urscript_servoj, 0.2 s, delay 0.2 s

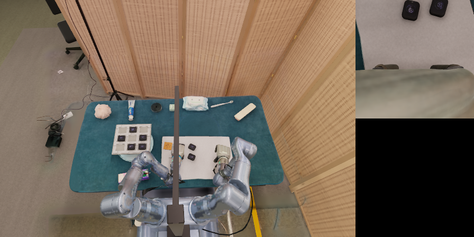R joints 63 -89 -15 -118 -5 100 -12, 337 -251 83, 12 46 -88, 97 -25 0, 54, tips -21 89 125, -35 132 145, -32 80 87, -47 77 77, -62 78 66. L joints -87 -122 -14 -75 -6 81 55, 372 -28 25, -2 -17 -99, 98 -20 1, 48, tips 1 86 125, 17 130 143, 24 77 98, 36 78 78, 52 78 69. Camera -129 -8 1287, 53 -1 -85, -3 -100 -1
servoj([1.1009, -1.5577, -0.2556, -2.0671, -0.0919, 1.7410, -0.2128]) # right
rq_move(121) # right
set_thumb([-0.021, 0.089, 0.125]) # right
set_index([-0.035, 0.132, 0.145]) # right
set_middle([-0.032, 0.080, 0.087]) # right
set_ring([-0.047, 0.077, 0.077]) # right
set_little([-0.062, 0.078, 0.066]) # right
servoj([-1.5253, -2.1248, -0.2491, -1.3133, -0.1057, 1.4129, 0.9559]) # left
rq_move(128) # left
set_thumb([0.001, 0.086, 0.125]) # left
set_index([0.017, 0.130, 0.143]) # left
set_middle([0.024, 0.077, 0.098]) # left
set_ring([0.036, 0.078, 0.078]) # left
set_little([0.052, 0.078, 0.069]) # left

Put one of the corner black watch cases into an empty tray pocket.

rq_move(105) # right
set_thumb([-0.021, 0.090, 0.125]) # right
set_index([-0.035, 0.131, 0.145]) # right
servoj([-1.5354, -2.1463, -0.2156, -1.2669, -0.1128, 1.3864, 0.9194]) # left
rq_move(143) # left
set_thumb([0.001, 0.087, 0.124]) # left
